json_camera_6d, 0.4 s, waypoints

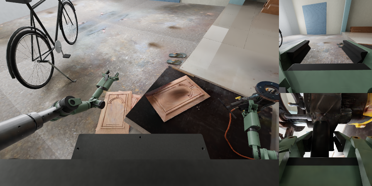R 735 75 810, 40 -72 56, 13 65 75, 43. L -224 -181 1039, 34 -74 58, 94 26 -21, 75. Base. Camera 869, 0 -62 -79
{"right": {"position": [0.735, 0.075, 0.810], "rotation": [0.907, 0.226, -0.355, 0.129, 0.654, 0.746], "gripper": 0.043}, "left": {"position": [-0.224, -0.181, 1.039], "rotation": [-0.006, -0.622, -0.783, 0.941, 0.262, -0.215], "gripper": 0.075}, "base": [0.000, 0.000, 0.000]}

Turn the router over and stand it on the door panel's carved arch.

{"right": {"position": [0.694, -0.069, 0.783], "rotation": [0.970, -0.162, -0.179, 0.238, 0.514, 0.824], "gripper": 0.000}, "left": {"position": [-0.224, -0.181, 1.039], "rotation": [-0.006, -0.622, -0.783, 0.941, 0.262, -0.215], "gripper": 0.075}, "base": [0.000, 0.000, 0.000]}
